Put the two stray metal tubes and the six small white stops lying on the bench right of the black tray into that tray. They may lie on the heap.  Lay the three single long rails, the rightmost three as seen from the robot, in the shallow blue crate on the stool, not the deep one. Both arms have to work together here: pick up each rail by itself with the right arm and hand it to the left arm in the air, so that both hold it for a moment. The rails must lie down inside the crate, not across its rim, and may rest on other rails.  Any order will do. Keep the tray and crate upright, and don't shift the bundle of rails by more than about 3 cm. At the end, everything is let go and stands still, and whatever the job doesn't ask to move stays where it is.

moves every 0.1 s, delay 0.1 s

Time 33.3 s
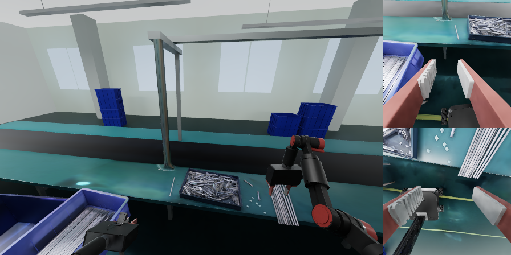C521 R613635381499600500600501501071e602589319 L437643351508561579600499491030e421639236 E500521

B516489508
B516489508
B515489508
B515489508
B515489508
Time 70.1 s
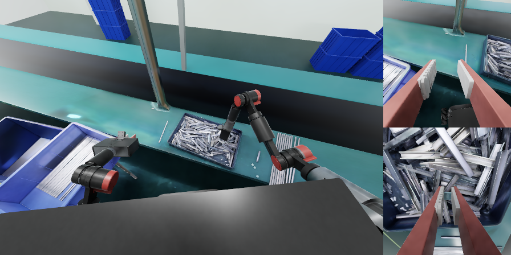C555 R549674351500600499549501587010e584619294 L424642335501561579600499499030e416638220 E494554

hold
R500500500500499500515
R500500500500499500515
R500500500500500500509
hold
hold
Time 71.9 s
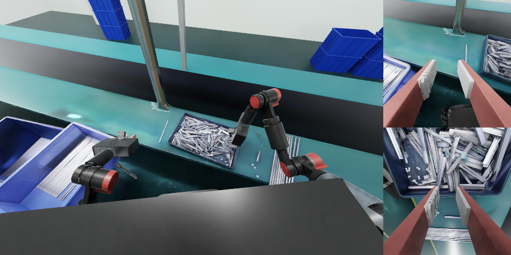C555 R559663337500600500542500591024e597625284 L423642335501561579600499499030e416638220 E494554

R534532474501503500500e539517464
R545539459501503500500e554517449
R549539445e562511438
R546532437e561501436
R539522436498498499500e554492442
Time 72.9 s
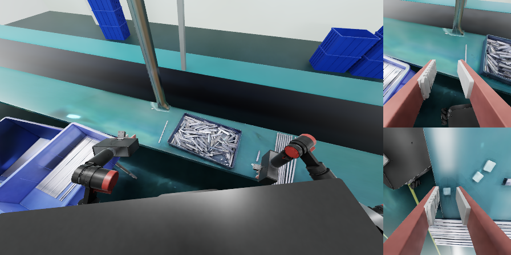C555 R589685298500600500543500590024e633627247 L423642335501561579600499499030e416638220 E494554

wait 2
R500503500500494500500
R501507500500488500500
R501506500500493500500
R500503500
R500502500
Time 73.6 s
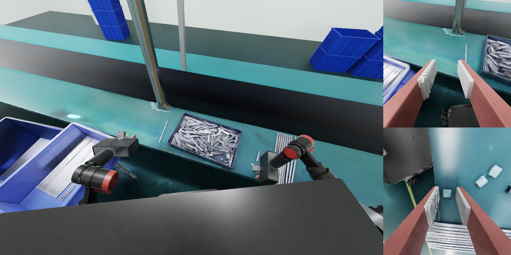C555 R589687298500600500533500594024e634626246 L423642335501561579600499499030e416638220 E494554

R500503500
R500503500
R500502500
hold
hold
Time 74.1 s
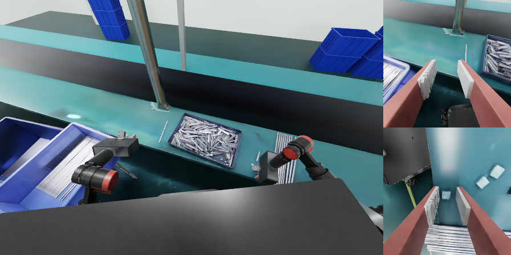C555 R589688298499600500534500594024e635626246 L423642335501561579600499499030e416638220 E494554

R500500500500500500476
R500501500500500500476
R500501500500500500486
R500500500500500500491
R500500500500500500491
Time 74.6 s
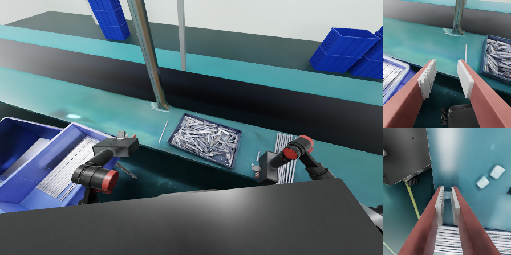C555 R589688298499600500534500594010e632626250 L423642335501561579600499499030e416638220 E494554

R500500501500500500491
R490484513
R481469525
R475466533
R471468537
R470468537
R471469536
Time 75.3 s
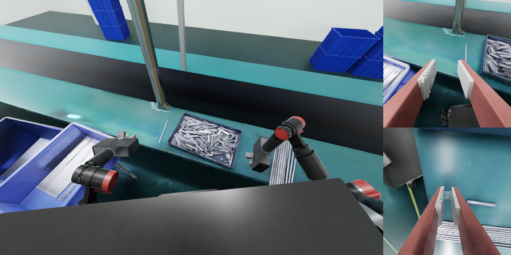C555 R576672314500600499534501594010e621627269 L423642335501561579600499499030e416638220 E494554

R471469536
R471469536
R483482521
R496495505
hold
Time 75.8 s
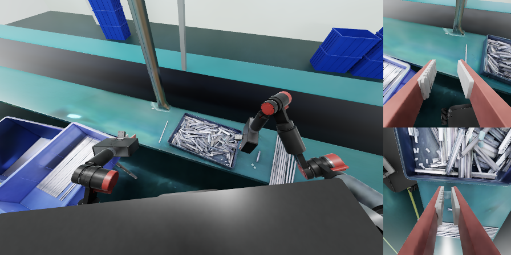C555 R565661328499600500533500594010e607623287 L423642335501561579600499499030e416638220 E494554

hold
hold
R495503507500503500491e493500502
R485510523501511501491e478502504
R475519535501518502491e463503504
R473527535500519501491e456502502
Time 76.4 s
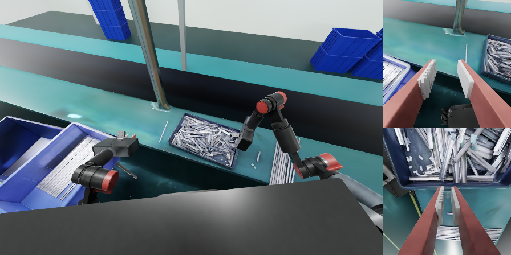C555 R561666336499600500548500588010e601624287 L424642335502561579600499499030e416638220 E494554

R475528524499515499491e459501500
R485520513499509498491e473499500
R493507504500503499491e489499500
R498501500
hold
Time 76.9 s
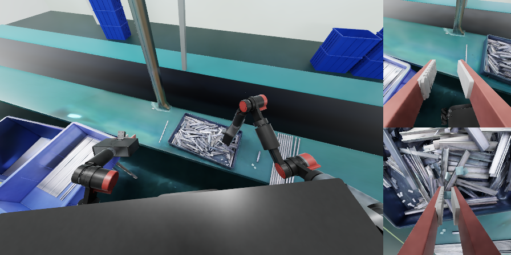C554 R551672344500600500560500580010e586623289 L422640336501561579600499499030e415636220 E494554

hold
hold
R500500500500500501514
R500500500500500500512
R500500500500500500507
hold
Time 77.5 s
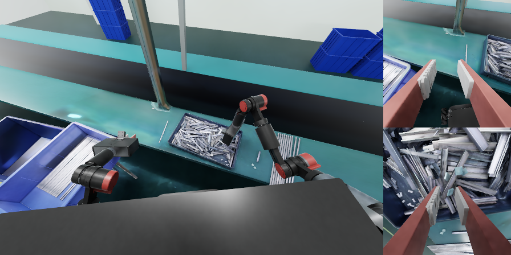C554 R551672344500600500560500580021e586623289 L422640336501561579600499499030e415636220 E494554

hold
hold
R512488488500508500500
R525477476499515500500
R529475474499516500500
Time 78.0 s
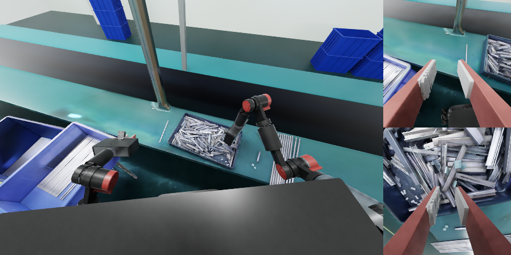C554 R556667339499600499569501573021e588624287 L422640336501561579600499499030e415636220 E494554

R528475474500517500500
R516486485501509500500
R504498496
hold
hold
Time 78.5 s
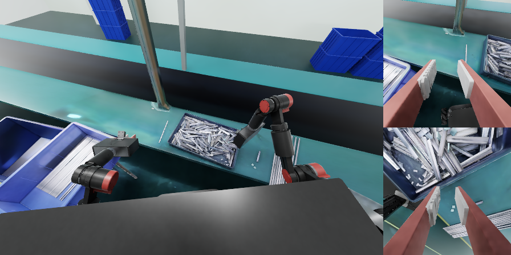C555 R566662331499600500579501561021e596628280 L424642335501561579600499499030e416638220 E494554

hold
R506506497e507503494
R520522487500502501500e523510478
R536538474500504500500e540514458
R546545461500504499500e552512445
R546542454e554505441
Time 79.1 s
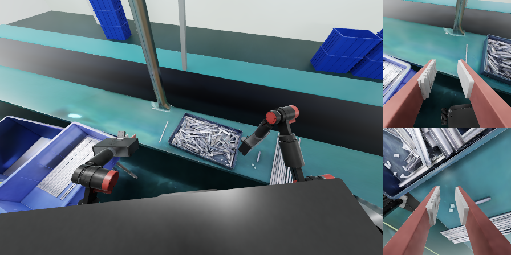C554 R577674323499600501581500558021e605630269 L422640336501561579600499499030e415636220 E494554

R538531457499501499500e545498449
R525518470e528496467
R509507487e511498487
R502501497
hold
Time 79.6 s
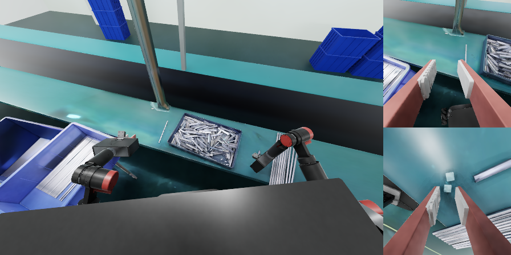C555 R589685309500600500582500557021e622632251 L424642335501561579600499499030e416638220 E494554

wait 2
R500502500500502500500
R501503500500504500500
R500503500499504501500
R500503500
hold
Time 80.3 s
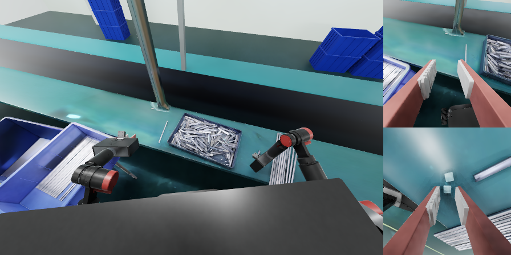C555 R589686309500600499585501553021e621632251 L423642335501561579600499499030e416638220 E494554

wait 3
R500501500
R499502499
R499503500
R500504500
R500504500
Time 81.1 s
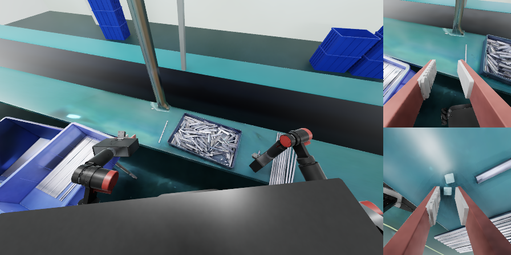C555 R589687309499600499585501553021e621632251 L423642335501561579600499499030e416638220 E494554

R500505500
R500503500
hold
R500500500500501500479
R500500500500501500479
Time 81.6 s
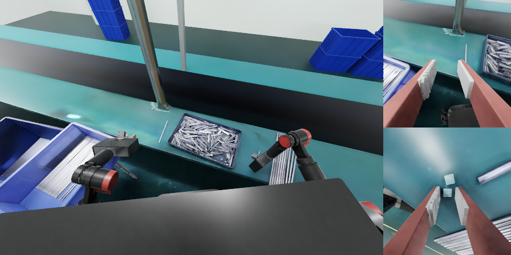C555 R589688310500600500585500552012e621632250 L423642335501561579600499499030e416638220 E494554

R500501499500500500488
R500500499500500500491
R500500499500500500491
R500501500500500500491
R500496500
R500491499
R489482514
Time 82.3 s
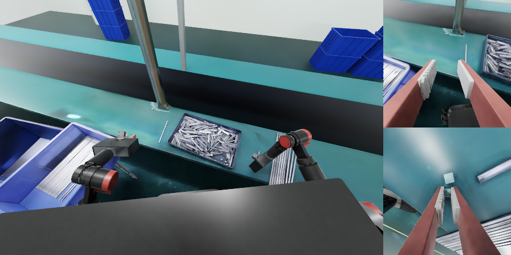C555 R589687309499600499585501552009e619632254 L423642335501561579600499499030e416638220 E494554

R479474530
R475471535
R474470536
R473470536
R474470536
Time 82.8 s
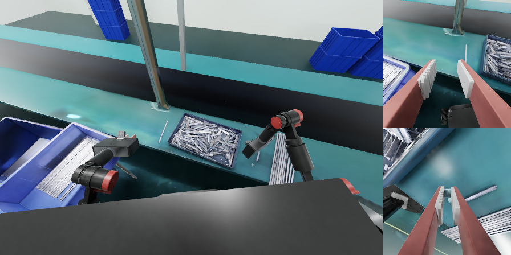C555 R576672326499600499585501552010e609629273 L423642335501561579600499499030e416638220 E494554

R473470537
R474470537
R485482522
R496495505
hold
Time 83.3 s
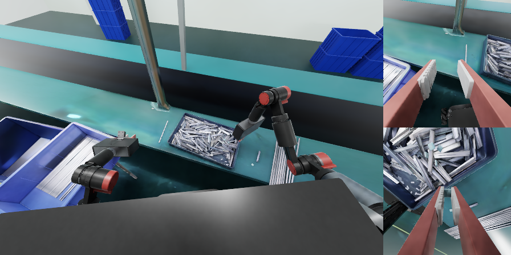C555 R566661340499600500585501553010e599622290 L423642335501561579600499499030e416638220 E494554

hold
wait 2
R497504504500499500491e497499501
R490512515500497500491e489498503
R483521525500495501491e481497506
R480527527500494500491e477496506
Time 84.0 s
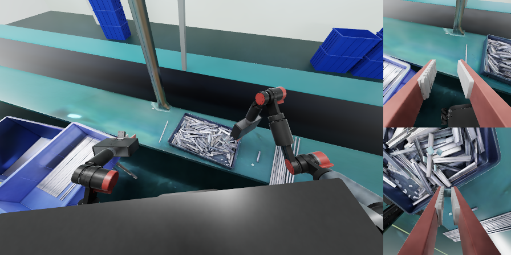C555 R563667345499600499583502556010e595622291 L424642335501561579600499499030e416638220 E494554

R482526522501494499491e479496505
R488517513501495499491e486497503
R495506504e494498501
hold
hold
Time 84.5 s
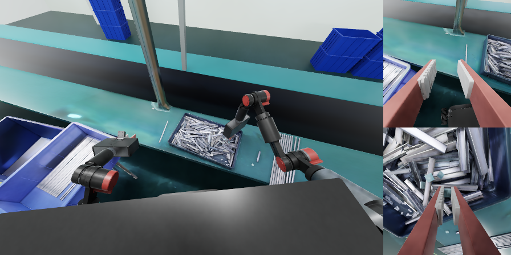C555 R558674351500600499579500561010e589621292 L424642335501561579600499499030e416638220 E494554

hold
hold
R500500501500500500515
R500500500500500500515
R500500500500500500509
hold
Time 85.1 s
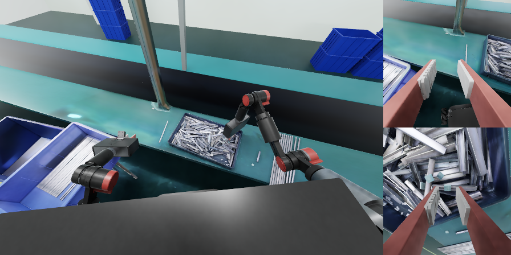C555 R558674352500600500579500561023e589621292 L424642335501561579600499499030e416638220 E494554

hold
hold
R511489486500497501500
R521477473500494501500
R524475469499493500500
R524475470500493500500
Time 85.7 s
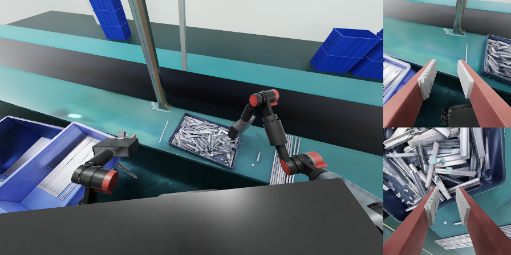C554 R563664344499600499574501567023e592621290 L422640336501561579600499499030e415636220 E494554

R514487483500497500500
R504498496
hold
hold
hold
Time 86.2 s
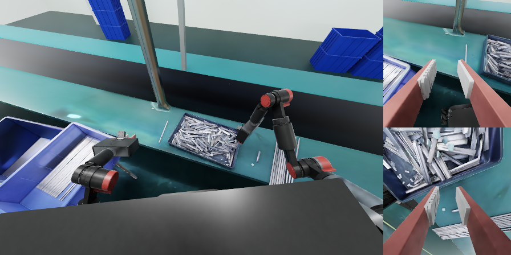C555 R568662338499600500572501569023e601625284 L424642335501561579600499499030e416638220 E494554

R504506496e505503494
R515522485e518511478
R528537470e532518459
R535543457500501500500e541517445
R537541451e544512440
R530531455500499499500e536504449
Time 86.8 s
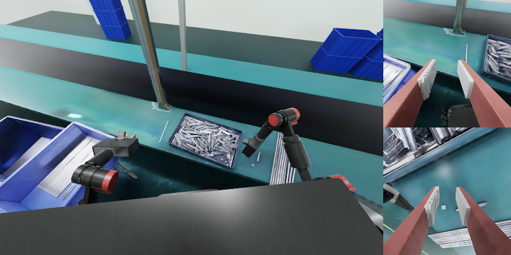C554 R580678322499600500572501569023e611629269 L422640336501561579600499499030e415636220 E494554

R518518470e523500468
R508507487e509499488
R501501498
hold
hold
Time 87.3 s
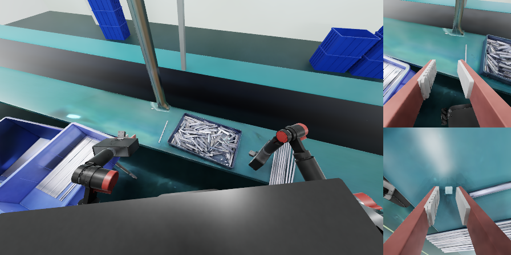C555 R586685313500600500572500570023e621631256 L423642335501561579600499499030e416638220 E494554

hold
R501503500499497500500
R501507501499495500500
R500506501500497500500
R500504500
R501503500
R500503500
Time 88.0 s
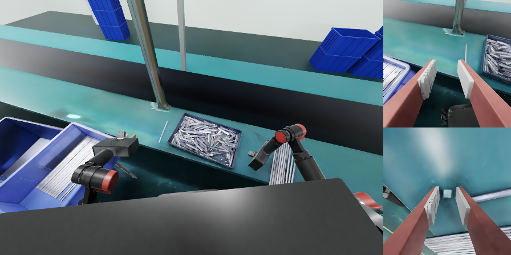C555 R587687314499600499569501573023e621631256 L423642335501561579600499499030e416638220 E494554

R500503500
R500503500
hold
hold
R500500500500500500477
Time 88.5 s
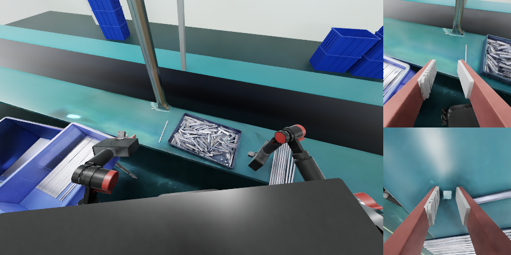C555 R587688314499600499569501573023e621631256 L423642335501561579600499499030e416638220 E494554

R500500500500500500477
R501500499500500500486
R500500500500500500491
R500499500500500500491
R500500500500500500491
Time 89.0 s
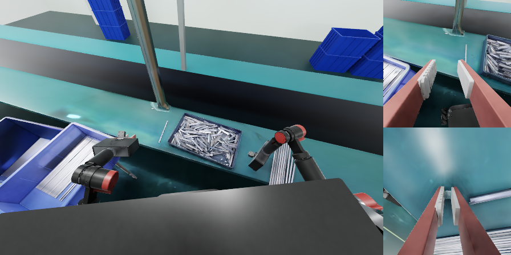C555 R587688314500600499569501573010e619631259 L423642335501561579600499499030e416638220 E494554

R488484510
R476468521
R469466527
R465468530
R464468532
R465469530
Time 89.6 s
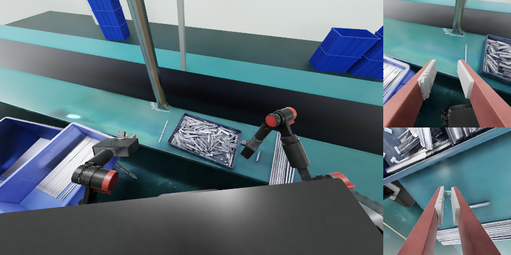C555 R571671328500600499569501573010e607628276 L423642335501561579600499499030e416638220 E494554

R464468530
R465469530
R480482518
R495494505
hold
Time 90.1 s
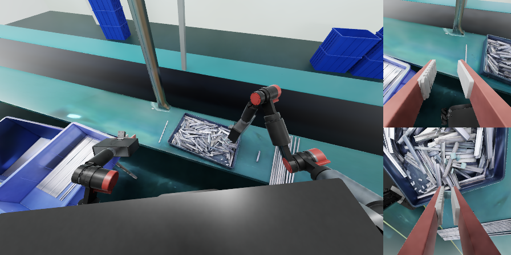C555 R558660339499600500568501573010e594621292 L423642335501561579600499499030e416638220 E494554

hold
hold
R496504504500504500491e496499501
R486513515500514501491e486498503
R475523524500524501491e475496504
R470528524500527500491e470495504
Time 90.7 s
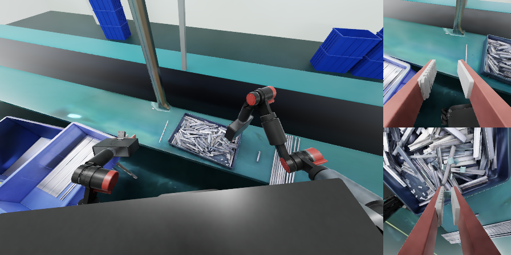C555 R553666344499600499583501556010e590621292 L424642335502561579600499499030e416638220 E494554

R473527519500523499491e473495503
R482518511500514499491e482496502
R493506504500505500491e493499500
hold
hold
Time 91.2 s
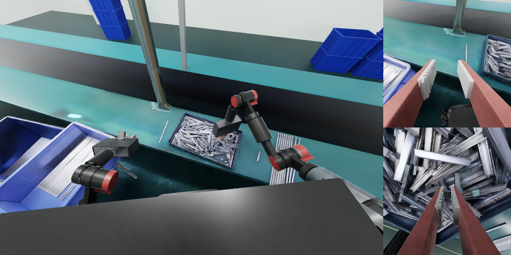C555 R545674350500600499593501536010e581619293 L424642335501561579600499499030e416638220 E494554

hold
hold
R500500500500500500514
R500500500500500500513
R500500500500500500508
hold
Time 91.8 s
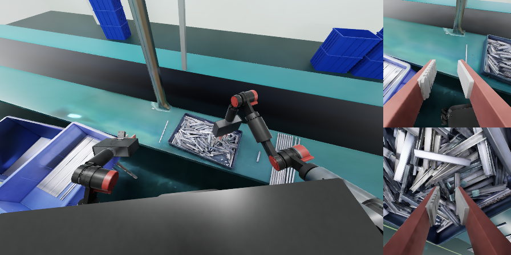C555 R545674350500600499593501536022e582619293 L424642335501561579600499499030e416638220 E494554

hold
hold
R515489493500507500500
R531477486500515500500
R536474485500517500500
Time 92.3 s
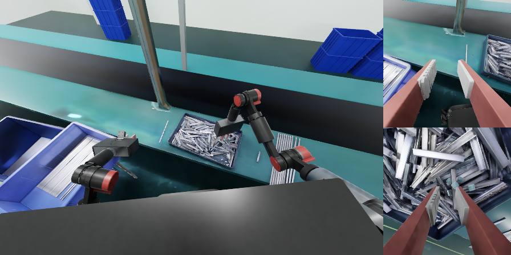C554 R549667348499600499597501526022e583619293 L422640336501561579600499499030e415636220 E494554

R537475484500517499500
R521487491500509499500
R506497498
hold
hold
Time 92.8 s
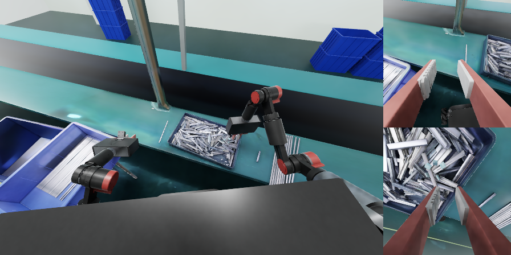C555 R561662343500600500599500510022e592623289 L424642335501561579600499499030e416638220 E494554

hold
R507507497500504501500e506505494
R527523489499515502500e521514479
R550539480498526502500e537521463
R568545471499532501500e547521450
R575542466499533499500e549516445
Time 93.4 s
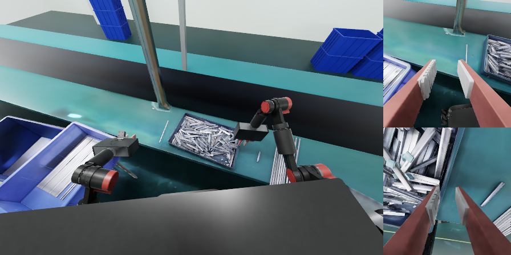C554 R578675336497600499597503476022e600627279 L422640336501561579600499499030e415636220 E494554

R566530468500528497500e541508452
R544516478501517497500e527502468
R518506491500506499500e512500487
R503502498
hold
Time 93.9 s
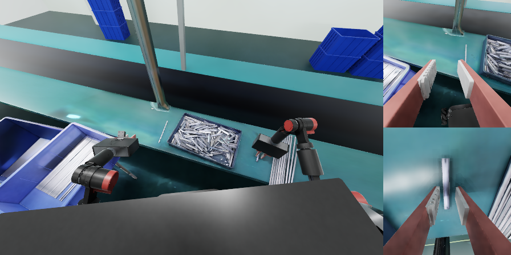C555 R599685326500600499587500450022e616632262 L423642335501561579600499499030e416638220 E494554

hold
hold
R501503501500499500500
R501506503501498500500
R500506502
R500503500
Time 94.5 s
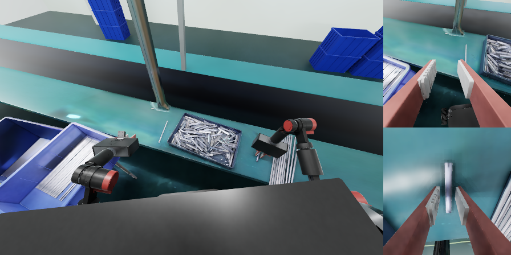C555 R599687327500600500587501451022e616632262 L423642335501561579600499499030e416638220 E494554

R500503499
R500503500
R500503500
R500503500
hold
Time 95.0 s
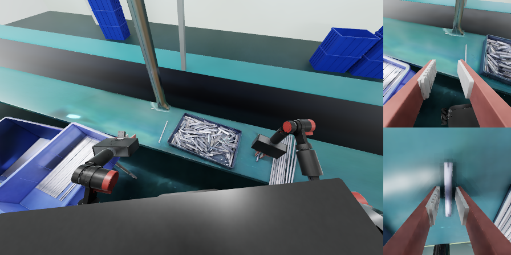C555 R599688327499600500587501451022e616632261 L423642335501561579600499499030e416638220 E494554

hold
R500500500500500500478
R500500500500500500478
R500500500500500500488
R500500500500500500492
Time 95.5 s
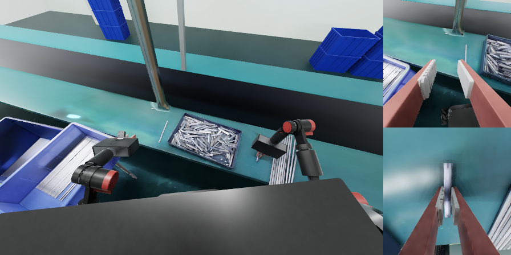C555 R599688327500600501587500451009e614632263 L423642335501561579600499499030e416638220 E494554

R500500500500500500492
R500500500500500500492
R486485507
R472469515
R464466520
R461468522
R458468523
